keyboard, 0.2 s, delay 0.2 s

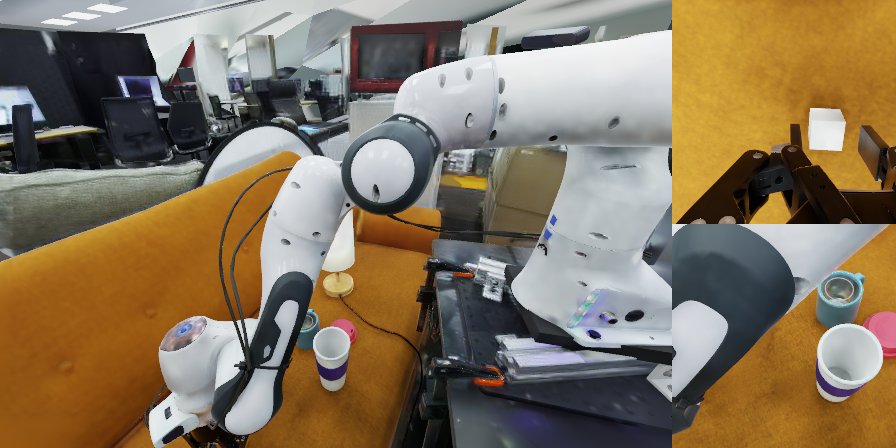R -266 691 264, -1 100 -8, 100 1 -10, 47. Camera 732, -2 48 88, 100 4 0

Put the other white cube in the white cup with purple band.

> x1
